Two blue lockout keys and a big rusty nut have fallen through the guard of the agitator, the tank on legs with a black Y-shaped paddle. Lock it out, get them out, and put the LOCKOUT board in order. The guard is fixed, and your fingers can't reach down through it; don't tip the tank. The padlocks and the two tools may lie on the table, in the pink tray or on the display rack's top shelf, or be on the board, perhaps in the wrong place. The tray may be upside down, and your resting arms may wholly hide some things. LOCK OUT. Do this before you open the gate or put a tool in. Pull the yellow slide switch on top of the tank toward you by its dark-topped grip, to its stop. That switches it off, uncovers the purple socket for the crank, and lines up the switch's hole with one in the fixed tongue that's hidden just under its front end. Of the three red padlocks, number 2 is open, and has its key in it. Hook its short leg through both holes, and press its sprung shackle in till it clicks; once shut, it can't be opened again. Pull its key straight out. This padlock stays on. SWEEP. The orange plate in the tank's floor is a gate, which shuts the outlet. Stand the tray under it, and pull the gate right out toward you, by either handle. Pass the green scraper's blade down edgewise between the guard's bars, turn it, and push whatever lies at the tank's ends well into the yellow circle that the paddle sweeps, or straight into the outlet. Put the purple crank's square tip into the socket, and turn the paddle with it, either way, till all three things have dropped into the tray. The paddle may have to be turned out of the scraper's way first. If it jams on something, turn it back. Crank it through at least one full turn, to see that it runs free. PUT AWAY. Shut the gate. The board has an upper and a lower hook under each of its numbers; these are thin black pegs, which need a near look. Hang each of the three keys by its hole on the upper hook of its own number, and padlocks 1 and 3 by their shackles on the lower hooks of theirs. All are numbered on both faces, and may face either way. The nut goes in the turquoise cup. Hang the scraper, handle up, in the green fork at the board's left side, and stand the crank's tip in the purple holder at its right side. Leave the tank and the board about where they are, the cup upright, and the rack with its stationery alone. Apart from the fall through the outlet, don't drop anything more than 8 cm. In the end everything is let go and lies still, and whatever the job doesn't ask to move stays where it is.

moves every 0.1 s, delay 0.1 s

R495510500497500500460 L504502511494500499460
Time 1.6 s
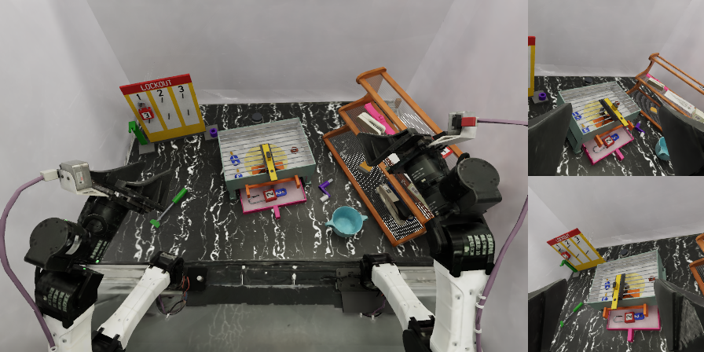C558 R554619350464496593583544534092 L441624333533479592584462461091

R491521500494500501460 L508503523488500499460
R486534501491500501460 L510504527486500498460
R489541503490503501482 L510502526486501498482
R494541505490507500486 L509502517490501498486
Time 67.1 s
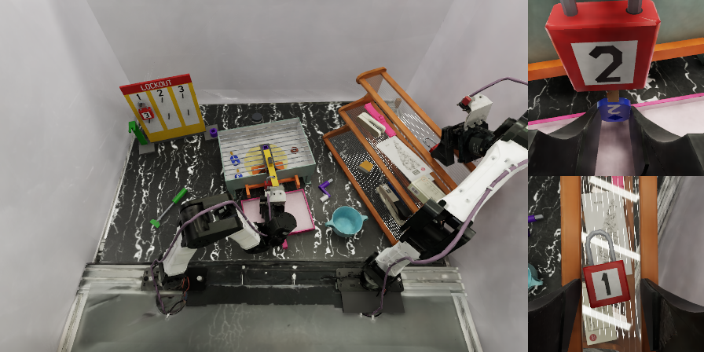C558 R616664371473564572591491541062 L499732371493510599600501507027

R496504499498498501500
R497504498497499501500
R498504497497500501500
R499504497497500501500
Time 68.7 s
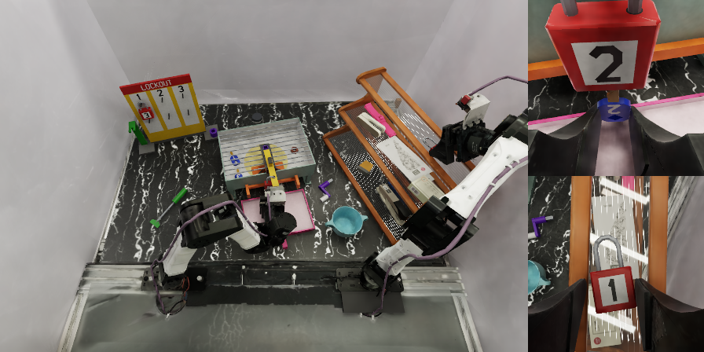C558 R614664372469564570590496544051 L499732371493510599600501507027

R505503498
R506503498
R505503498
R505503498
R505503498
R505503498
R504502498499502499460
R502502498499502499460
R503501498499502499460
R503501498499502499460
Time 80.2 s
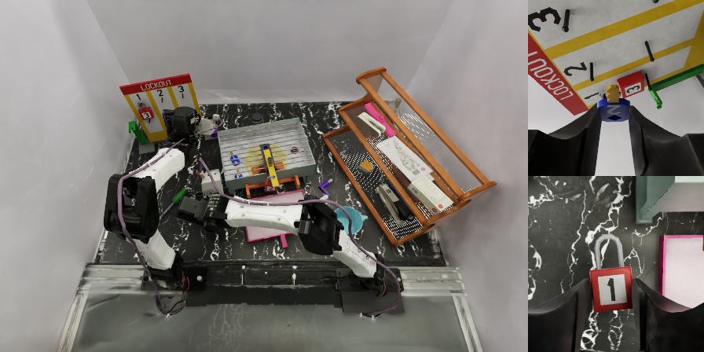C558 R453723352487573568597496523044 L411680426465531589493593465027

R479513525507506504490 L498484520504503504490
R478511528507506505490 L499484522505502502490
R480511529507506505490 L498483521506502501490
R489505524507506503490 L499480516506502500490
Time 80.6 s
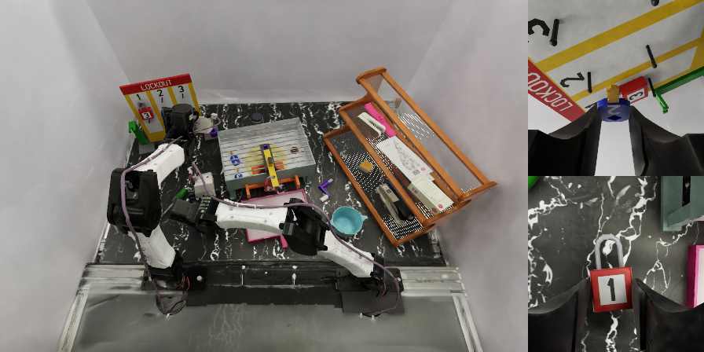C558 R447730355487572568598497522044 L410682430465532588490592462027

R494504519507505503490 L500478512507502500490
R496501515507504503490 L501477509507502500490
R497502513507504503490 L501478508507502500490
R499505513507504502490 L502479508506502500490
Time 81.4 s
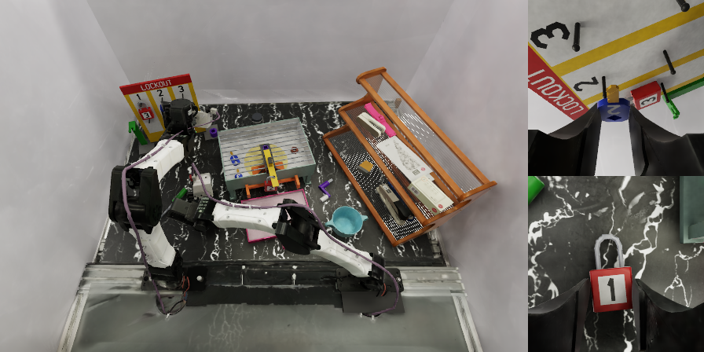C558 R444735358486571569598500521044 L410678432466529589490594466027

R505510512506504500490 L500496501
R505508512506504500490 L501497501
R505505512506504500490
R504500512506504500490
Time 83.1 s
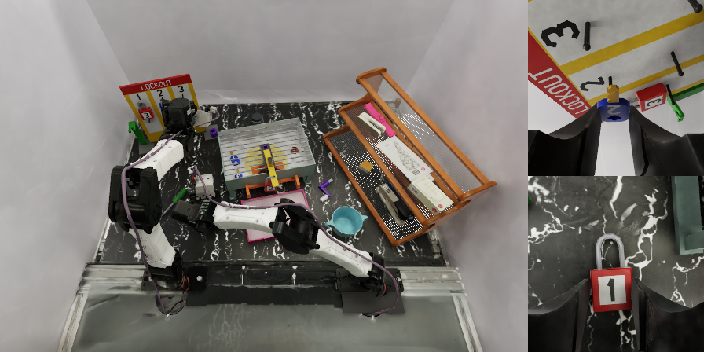C558 R445738362488566574599498517043 L410677433466527590490594468027

R501500497 L495499509501498500490
R501500497 L495503508
R501500496 L495507507
R501500496 L495507507
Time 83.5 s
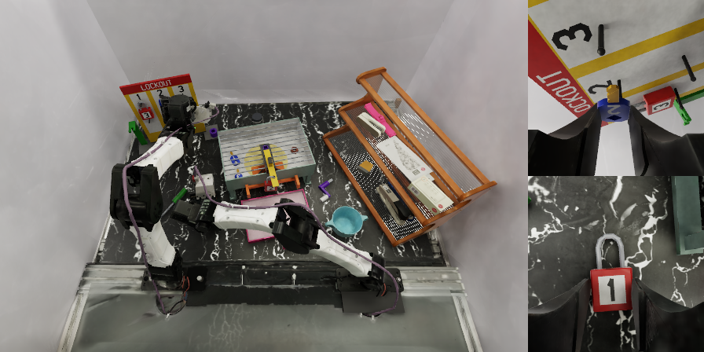C558 R445738362488566574599499517043 L409676435466526590490595469027

R501500497 L495506509
R501500497 L496505508
R501500497 L497505505
R501500497 L498505503
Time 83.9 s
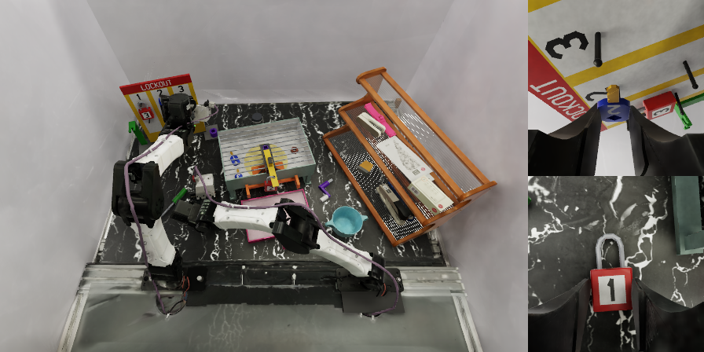C558 R445738362488566574599499517043 L408676437465526590490595469027

R501500497 L498504501
R500500497 L498504501
R500500498 L498504501
R499499498 L498504501
R499499498 L499503501
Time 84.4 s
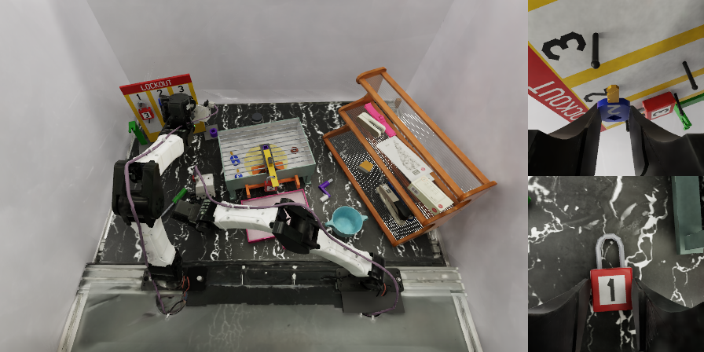C558 R445738362488567574599499517043 L408677437464526590490594469027

R499499498
R499499498
hold
hold
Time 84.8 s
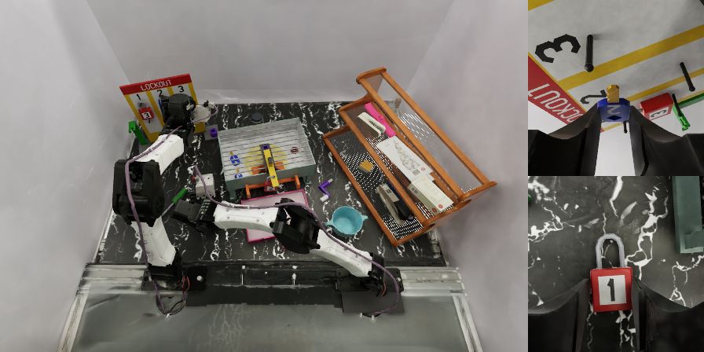C558 R445738362488567573598499517043 L408677438464526590490594469027

L500500502
L500500505
L500502507
L499503509
L499503506
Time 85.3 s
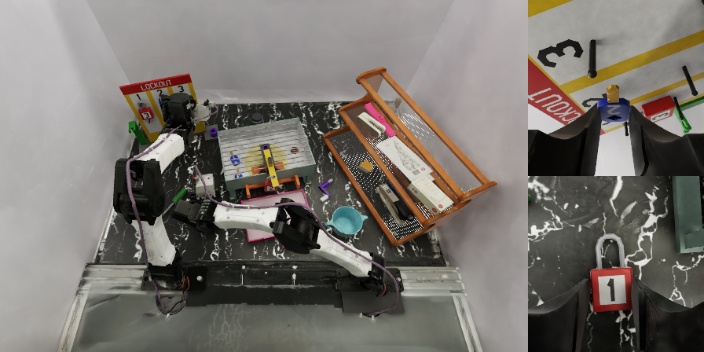C558 R445738362488567573598499517043 L408678439464526590491595469027

L499502503
hold
hold
hold
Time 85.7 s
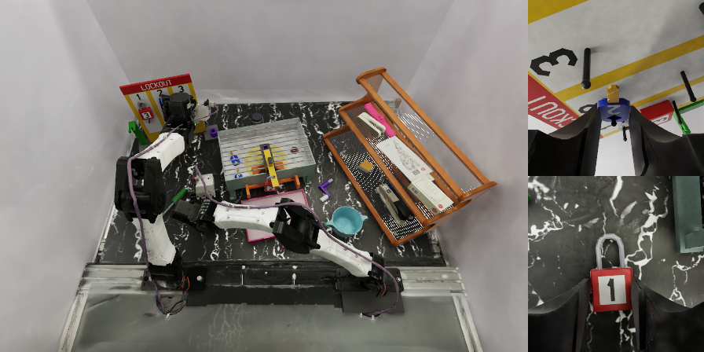C558 R445738361488567573598499517043 L407679440464526590491594469027

hold
R499499501500500500520 L500499500500499500533
R499499501500500500520 L500499500500499500533
R499500501501500500519 L500499500500499500532
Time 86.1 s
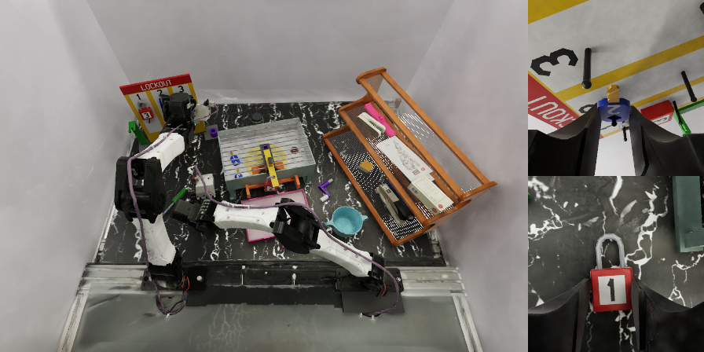C558 R446739360489570571598497518059 L407678440464526590490595469056

R496497504503501502500
R495496505503501503500
R495496506503501503500
R495496506503501502500
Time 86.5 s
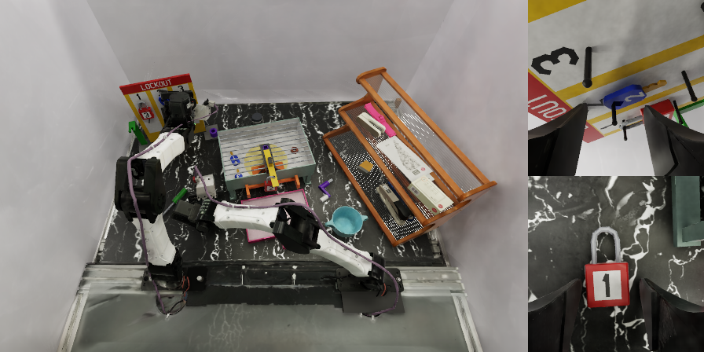C558 R446739360489570571598497518061 L407678440464526590490594469059

R496496504503501502500
R497497504503501502500
R501489496 L503501488
R504479489 L506502476
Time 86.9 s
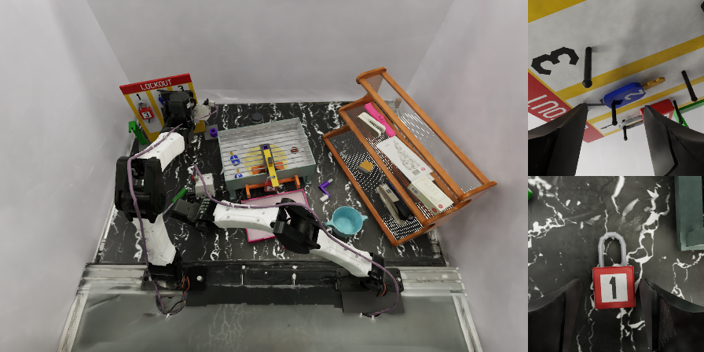C558 R445737361487568572598499518061 L407678440464526590490594468059

R512470481 L508503465502499497500
R518460475 L509503457503499493500
R528455471501500499500 L507497464509497487500
R539456471502500500500 L505492473513496481500
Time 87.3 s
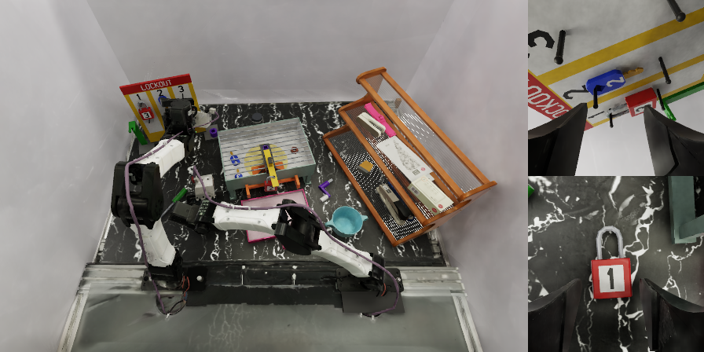C558 R447732356488568573598498518061 L409681432465528589493594467059

R536468479 L501494483512496483500
R537478480502501499500 L499501485510496482500
R534482480503501500500 L498505485510497481500
R537488478 L497506485509497482500
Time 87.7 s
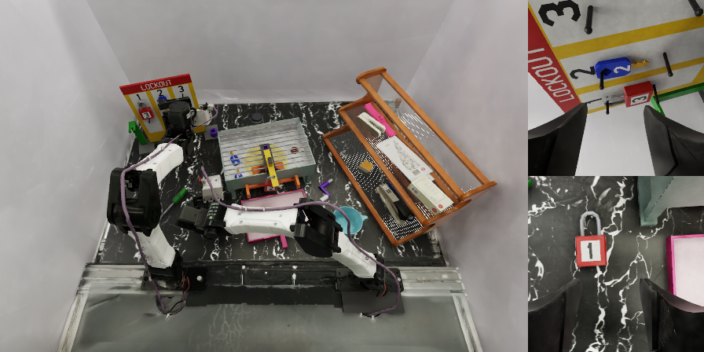C558 R457724351489567574598497518061 L409680429465524590509597477059

R538485474503500500500 L496504485510498481500
R536482474503500503500 L496502487511498480500
R539484475504500503500 L494503487511498480500
R541489475504500503500 L493505487511498480500
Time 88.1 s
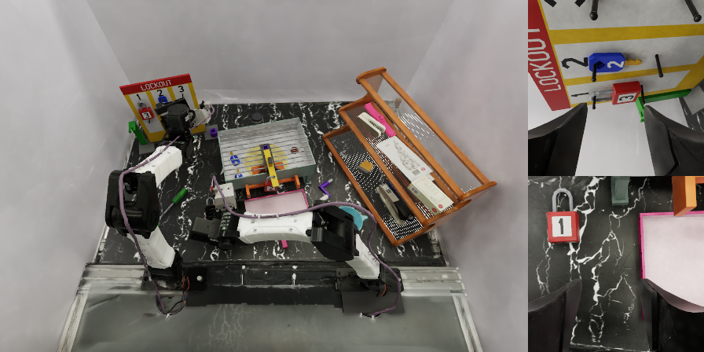C558 R469721343489565575598495520061 L407681427465523591525596486059

R542494476504500503500 L494506488512498480500
R542498478504500502500 L495506488511499480500
R543502480504500502500 L494506489512499479500
R543504482504500502500 L494505489512499479500
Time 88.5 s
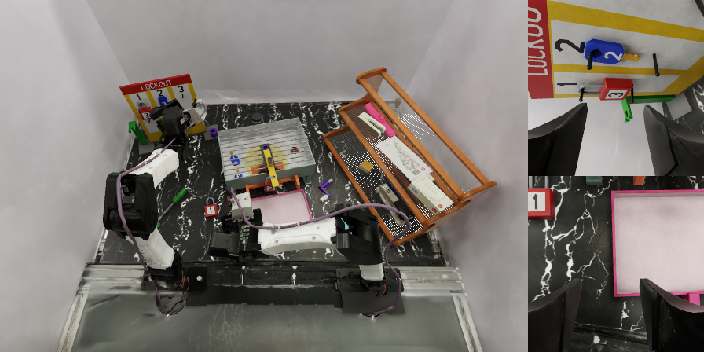C558 R480720335487563577598495521061 L404684425466521592541591494059

R543507483504500502500 L493504490512499480500
R544509485504500502500 L494505490512500480500
R544512487504500502500 L494505491512500479500
R544514489504500502500 L494505490511500480500
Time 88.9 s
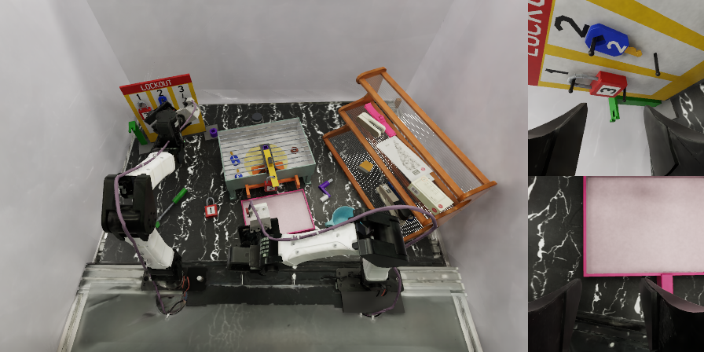C558 R493723330485560578597495523061 L401687424467518592556583504059

R544516492504500502500 L494504491511500479500
R543516493504500502500 L495504491511501480500
R541516495504500502500 L496505492511501481500
R531512497503500502500 L498504492509501485500
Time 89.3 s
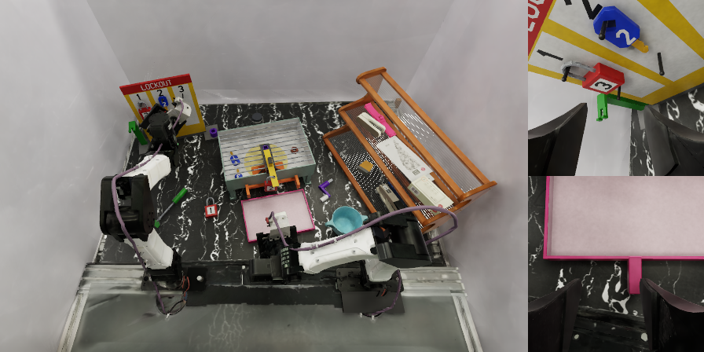C558 R505728327483558580597495524061 L397689423467516593569572512059

R519507499 L497505493510501482500
R510503500 L495506493512501478500
R507501500 L492509492513501474500
R509502500 L491511493514501473500
